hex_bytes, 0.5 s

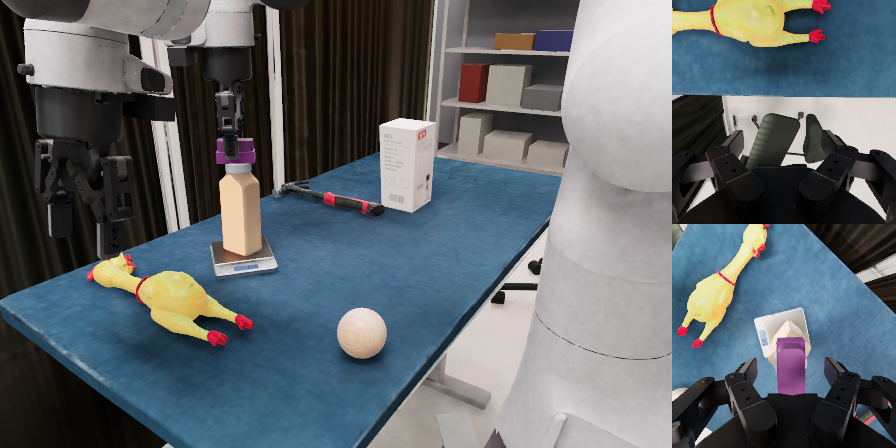R -168 186 782, 0 100 0, -10 0 100, 73. L -266 211 462, -10 98 -15, 82 0 -57, 85. Camera 390, 0 38 92, 100 0 0

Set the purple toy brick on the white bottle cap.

8027FE6658008008000E180080080080080080000A
